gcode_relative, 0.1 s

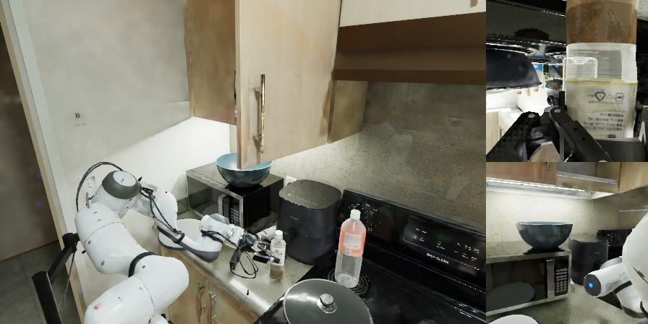R 551 -49 131, 39 -88 -28, 91 41 -1, 57. Camera -232 -530 858, 71 61 -33, 65 -76 0

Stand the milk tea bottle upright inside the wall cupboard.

G91 G1 X-0.3 Y0.3 Z4.0 A0.0 B0.0 C0.0 S17.0
